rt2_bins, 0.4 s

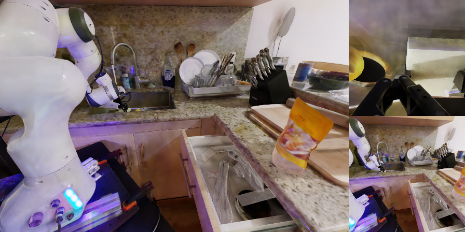R 440 581 33, 35 24 -91, -55 83 1, 61. Camera 39 -424 513, 61 64 -46, 72 -69 -1

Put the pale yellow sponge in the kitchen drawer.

0 119 83 204 129 128 124 195
